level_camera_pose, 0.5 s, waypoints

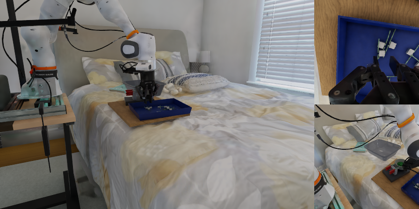R -48 261 1068, 1 100 3, 87 -2 48, 29. Camera 344, 0 25 97, 100 0 0
R488565517501600503587498548029

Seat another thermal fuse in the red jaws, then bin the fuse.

R488574517501600503588498548028
